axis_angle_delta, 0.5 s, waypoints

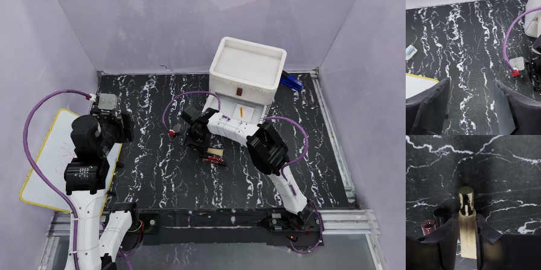R 305 42 16, 4 25 -97, 98 -19 -1, 19. L 251 286 323, 94 -14 -31, -14 -99 -1, 54. Camera -178 32 975, 50 0 -87, -1 -100 -1

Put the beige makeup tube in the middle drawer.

right position: 0.6 -4.0 16.6; rotation: 0.15 -0.81 -0.57 8.0; gripper: 0.7
left position: 0.0 0.0 0.0; gripper: 5.4
